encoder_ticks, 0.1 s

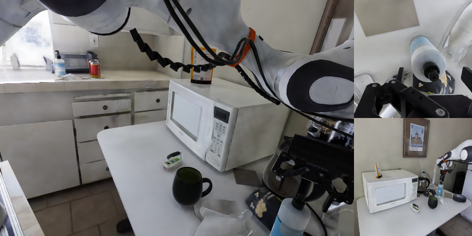R joints -36 48 -12 -70 10 117 -55, 538 -522 203, -2 2 -100, -9 100 2, 88. Camera 69 -517 526, 71 60 -38, 67 -74 9
1637,2594,1911,1249,2165,3381,1423,88

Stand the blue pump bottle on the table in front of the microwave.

1637,2615,1916,1231,2170,3431,1420,88
